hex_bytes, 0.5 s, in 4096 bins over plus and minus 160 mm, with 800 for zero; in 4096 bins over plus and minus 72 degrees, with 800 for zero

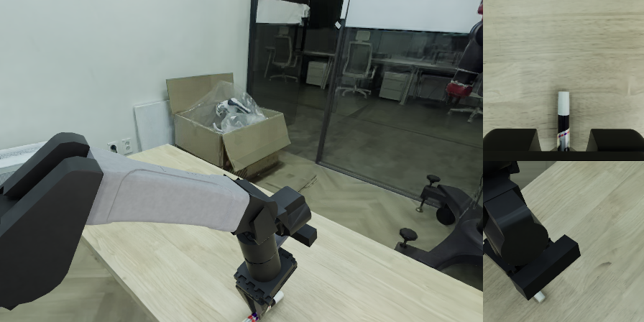R 49 478 348, 24 95 20, 72 -4 -70, 12. Camera 502, 2 44 90, 100 -4 0

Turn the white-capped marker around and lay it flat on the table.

80082287396389A305FFF
